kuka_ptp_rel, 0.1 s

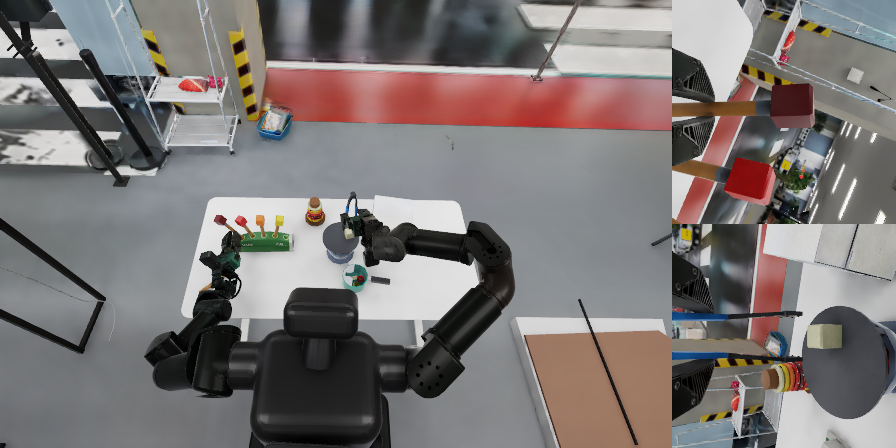R joints -117 -47 125 -118 59 -1 44, 582 -93 290, 77 23 -59, -28 96 1, 41. L joints -9 45 -35 -81 70 -29 11, 592 381 112, 99 6 -10, 10 -91 40, 13. Camera -169 -22 1339, 55 -1 -83, 1 -100 2

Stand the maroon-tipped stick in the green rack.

R: GRIP(40.4)
L: PTP_REL {A1 -0.01, A2 0.01, A3 -0.02, A4 -0.04, A5 -0.24, A6 -0.13, A7 0.16}
L: GRIP(0.0)
